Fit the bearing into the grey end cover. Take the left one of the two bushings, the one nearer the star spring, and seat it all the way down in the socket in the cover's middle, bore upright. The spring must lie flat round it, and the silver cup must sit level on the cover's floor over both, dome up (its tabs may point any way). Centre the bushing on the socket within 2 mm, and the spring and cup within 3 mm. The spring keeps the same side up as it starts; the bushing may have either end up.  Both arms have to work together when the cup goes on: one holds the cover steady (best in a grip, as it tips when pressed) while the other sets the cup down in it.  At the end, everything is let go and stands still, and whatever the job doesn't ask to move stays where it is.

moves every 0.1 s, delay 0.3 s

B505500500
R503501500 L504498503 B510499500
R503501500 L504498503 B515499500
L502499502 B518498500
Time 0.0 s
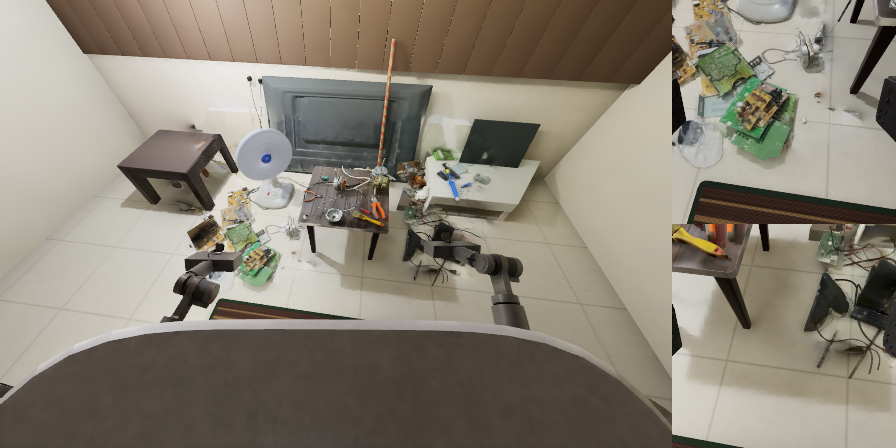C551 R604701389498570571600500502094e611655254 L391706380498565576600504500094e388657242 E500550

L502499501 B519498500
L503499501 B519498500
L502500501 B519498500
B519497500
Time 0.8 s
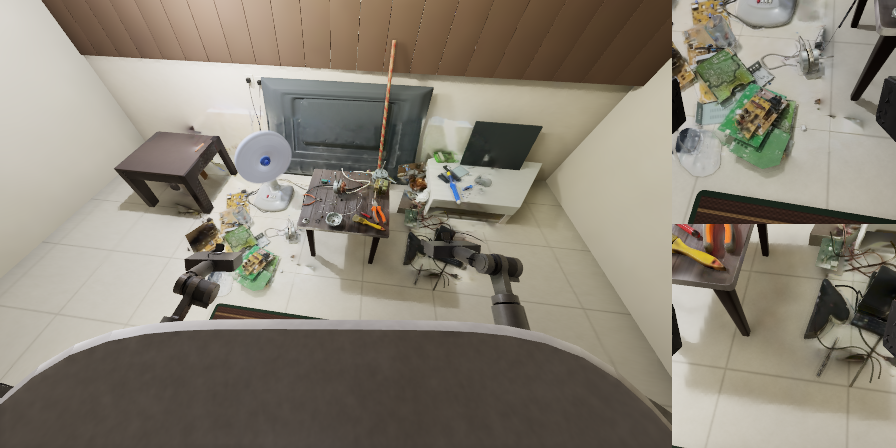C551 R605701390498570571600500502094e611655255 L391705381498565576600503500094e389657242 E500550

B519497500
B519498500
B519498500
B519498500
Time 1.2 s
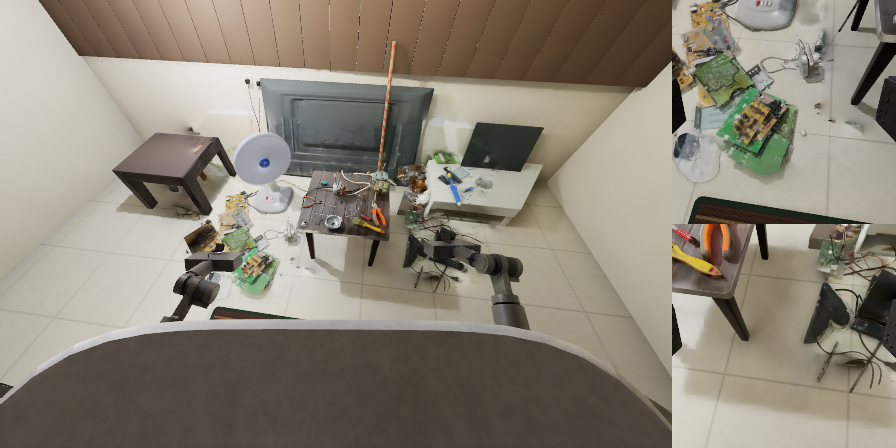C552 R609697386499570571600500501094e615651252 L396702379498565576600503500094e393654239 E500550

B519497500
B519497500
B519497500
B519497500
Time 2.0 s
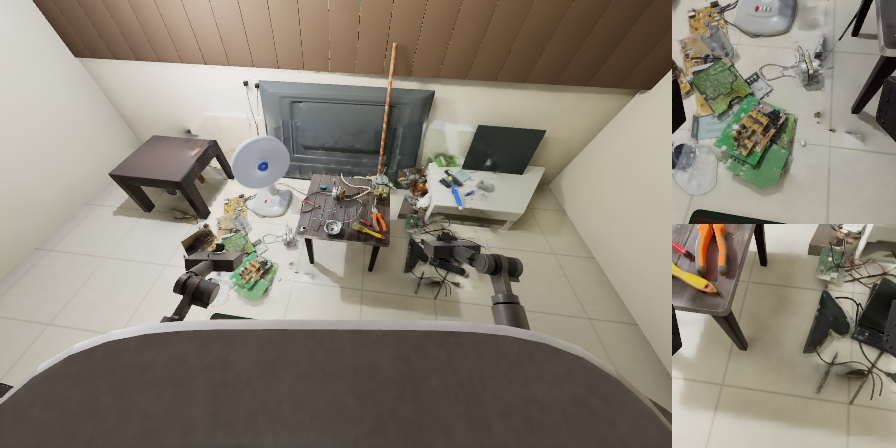C551 R604703385499570571600500501094e611657250 L391708377498565576600503500094e388660238 E500550

B519498500
B519498500
B519497500
B519497500
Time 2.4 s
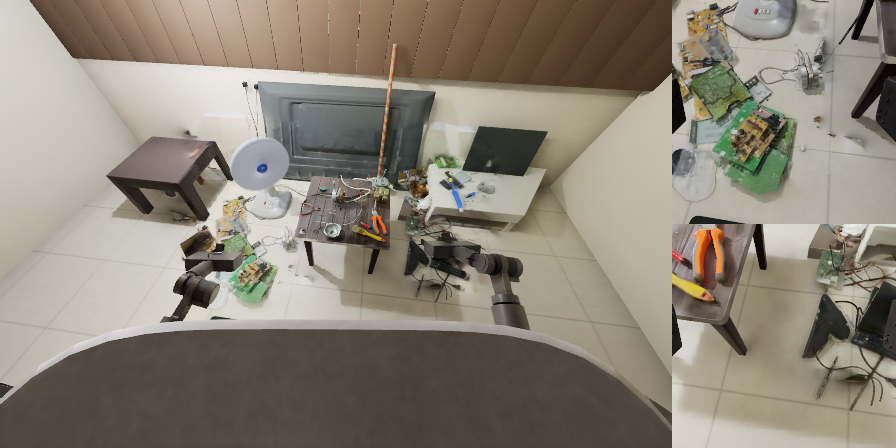C551 R605699388498570571600500502094e612653254 L391703379497565576600503500094e389655240 E500550

B519497500
B519497500
B519497500
B519497500
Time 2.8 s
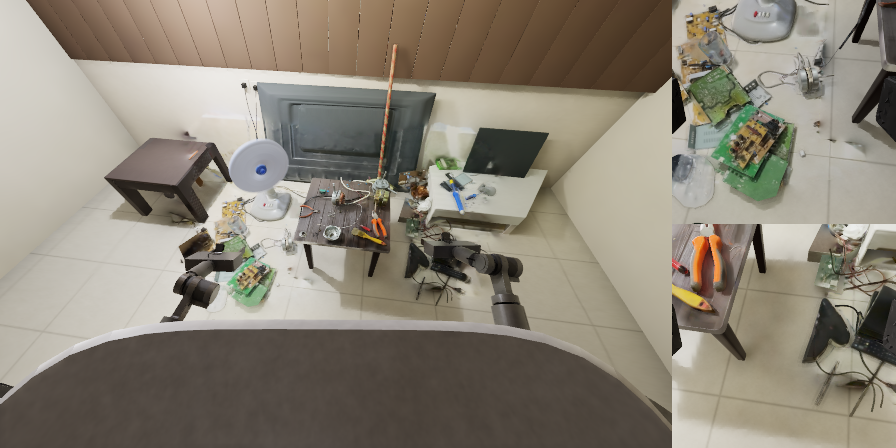C552 R600703386499570571600500501094e605657252 L386707380498565576600503499094e383659240 E500550

B519497500
B519498500
B519498500
B519498500
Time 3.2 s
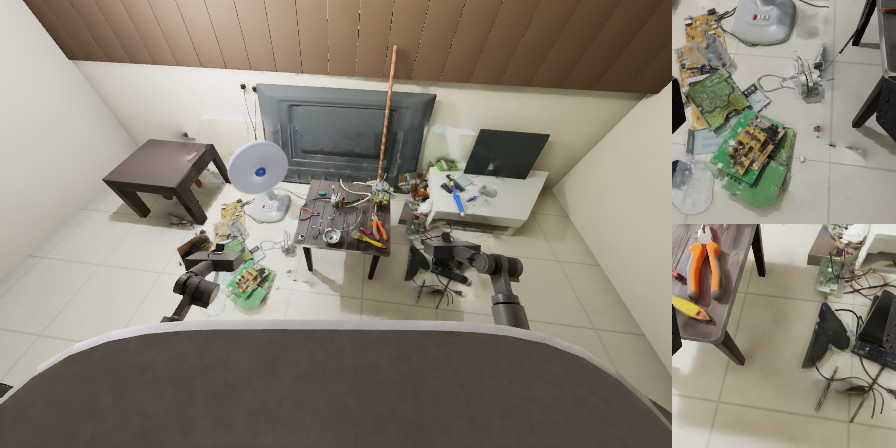C551 R603703385499570571600500501094e608657250 L390707378498565576600503499094e386659239 E500550

B519497500
B519497500
B519497500
B519497500
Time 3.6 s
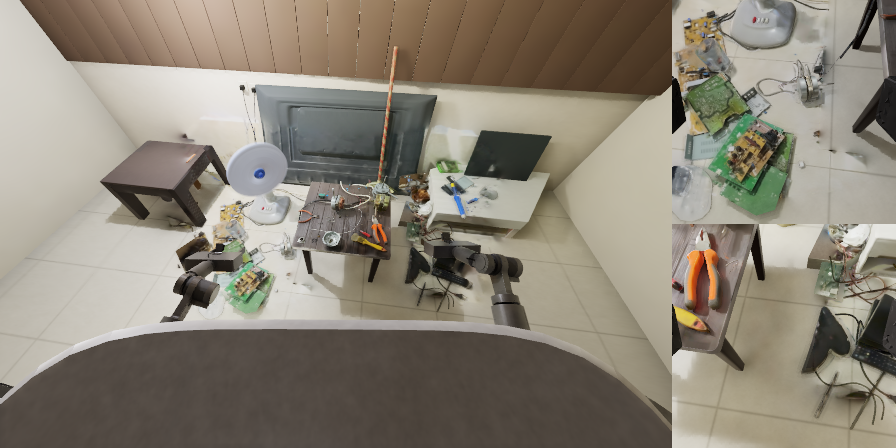C552 R606699388498570571600500502094e614653253 L393703378497565576600503501094e391655239 E500550

B519497500
B519497500
B519498500
B519498500
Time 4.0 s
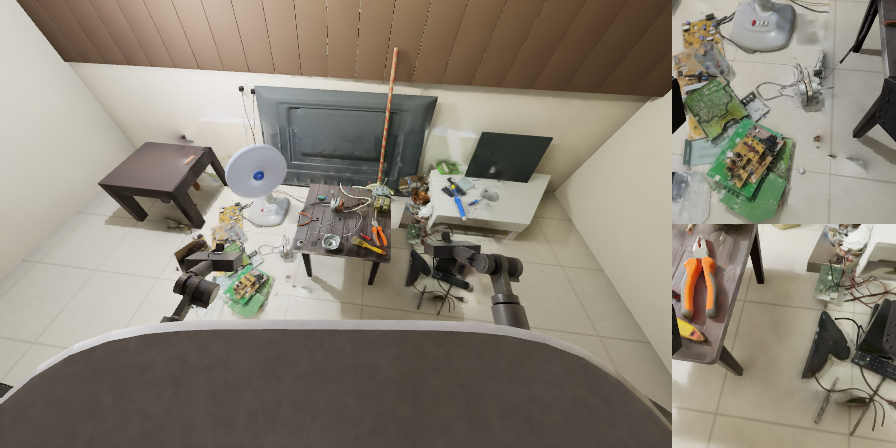C551 R604700389498570571600500503094e612654255 L391704379497565576600503501094e390656240 E500550

B518498500
B518497500
B518497500
B519497500
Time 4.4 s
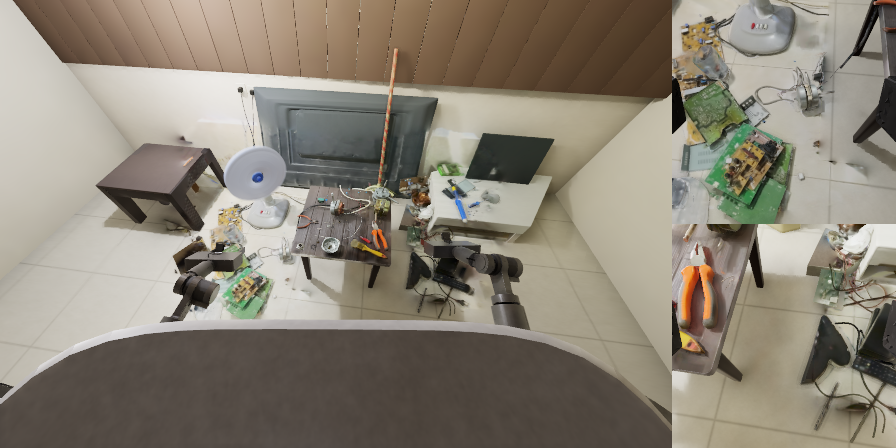C551 R608701388498570571600500502094e615655254 L395705380498565576600503500094e392657240 E500550

B519497500
B519497500
B519497500
B519497500
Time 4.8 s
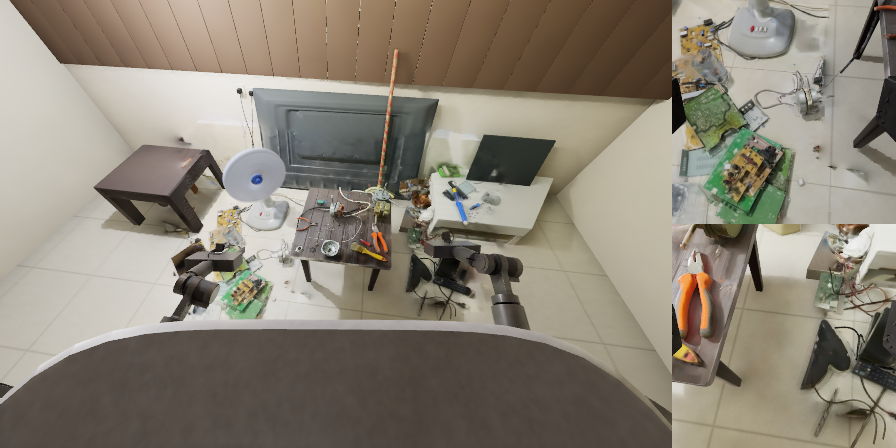C552 R603701387499570571600500501094e609655252 L389705379498565576600503500094e386657240 E500550

B519498500
B519498500
B519498500
B519497500
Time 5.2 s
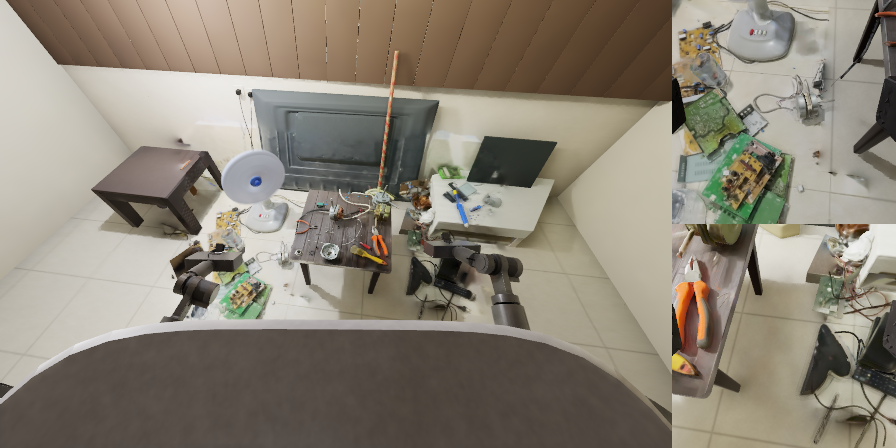C552 R606703387499570571600500501094e612657252 L393707380498565576600503499094e389659241 E500550

B519497500
B519497500
B519497500
B519497500
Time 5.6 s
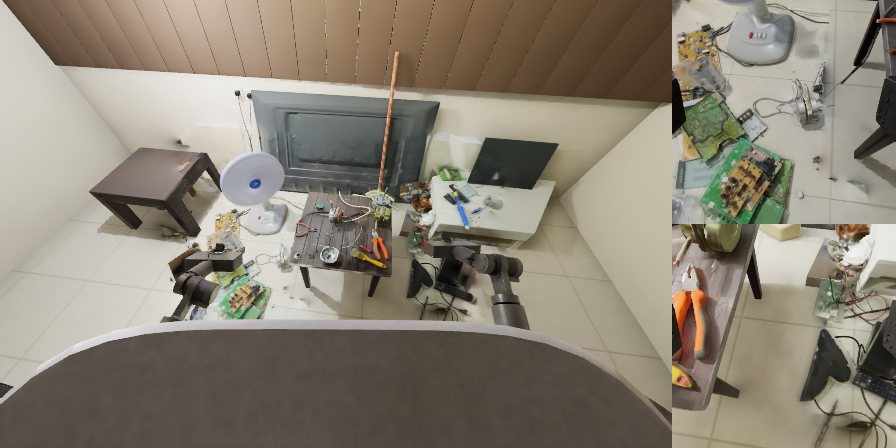C552 R601708387499570571600500501094e607662252 L388712379498565576600503500094e385664240 E500550

B519497500
B519497500
B519498500
B519498500
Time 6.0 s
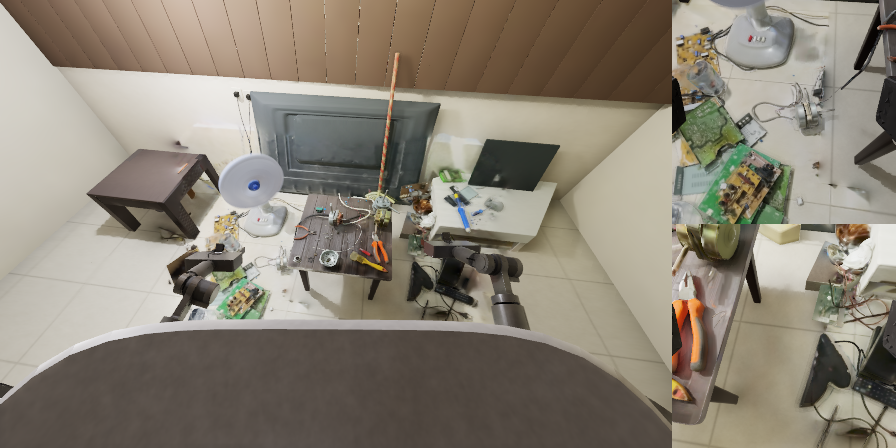C551 R601700391498570571600500502094e608654256 L388704383498565576600503500094e385656244 E500550

B519498500
B519497500
B519497500
B519497500
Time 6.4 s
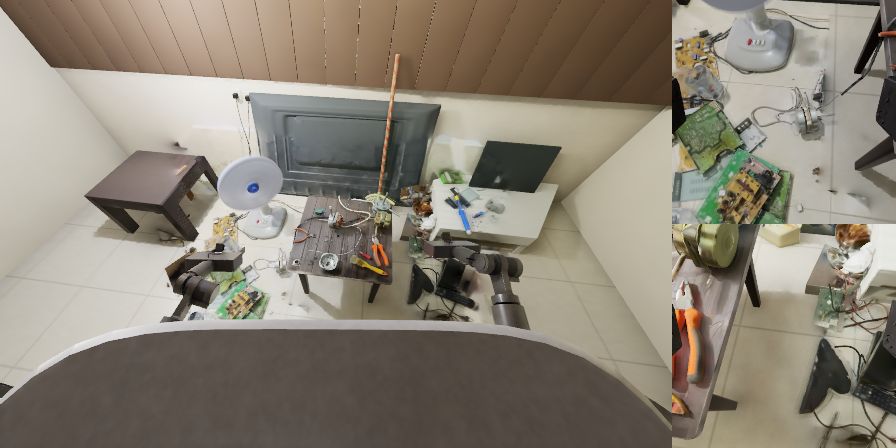C552 R605699387498570571600500502094e612653252 L392703378497565576600503500094e390655239 E500550

B519497500
B518497500
B518497500
B518497500
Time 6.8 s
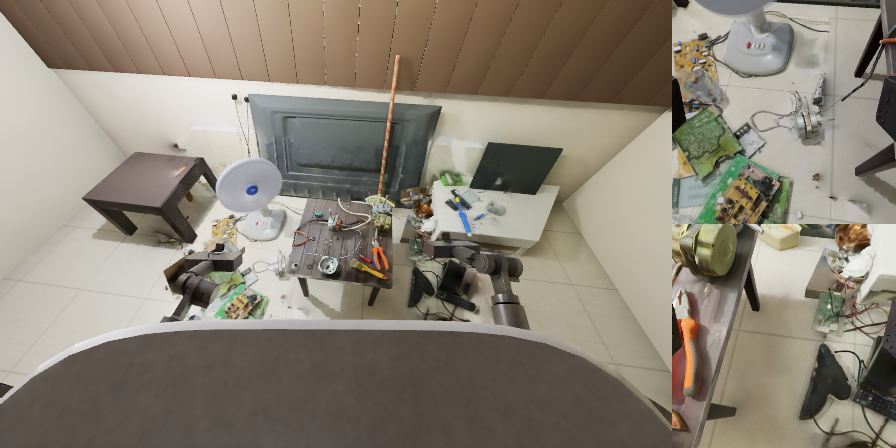C551 R607703392498570571600500503094e615657257 L393707382497565576600503501094e392659243 E500550

B519498500
B519498500
B519498500
B519497500
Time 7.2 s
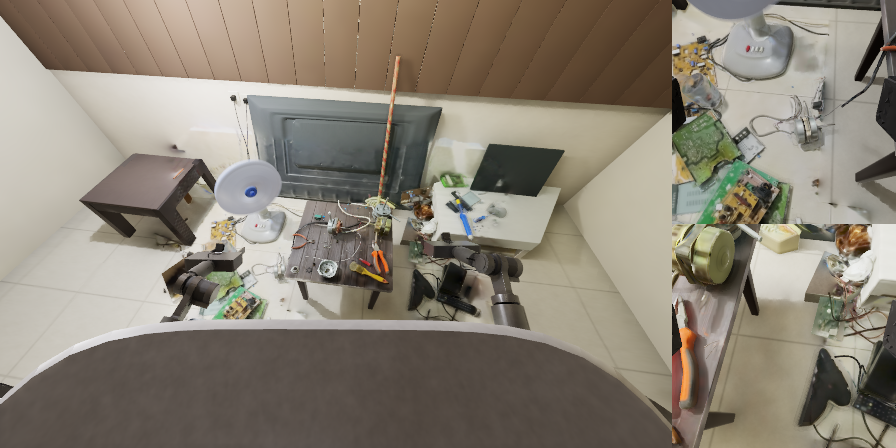C552 R609704385498570571600500502094e616658250 L396709377498565576600503500094e393660238 E500550

B519497500
B519497500
B519497500
B519497500
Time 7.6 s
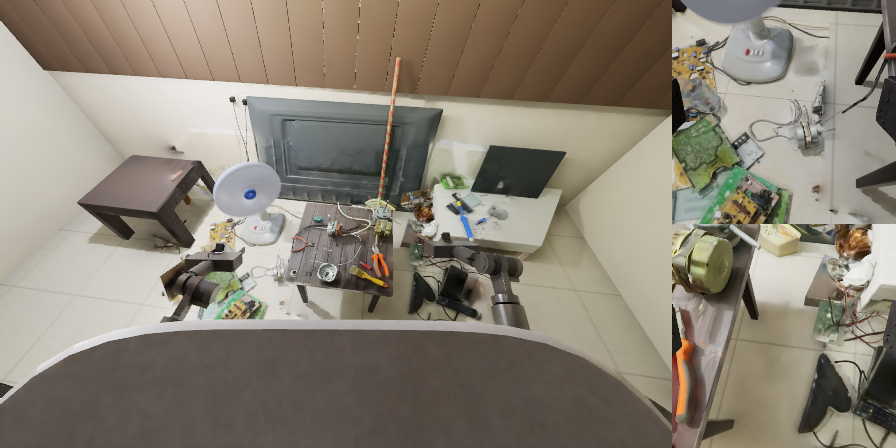C552 R606704386498570571600500503094e614658252 L392708376497565576600503501094e391660237 E500550

B519497500
B519497500
B519498500
B519498500
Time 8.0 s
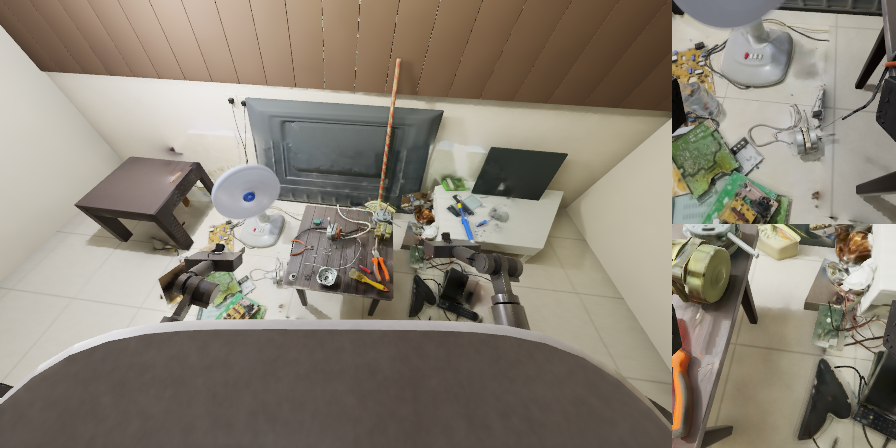C552 R603703386498570571600500502094e610657252 L390707378498565576600503500094e387659239 E500550

B519498500
B519497500
B519497500
B519497500
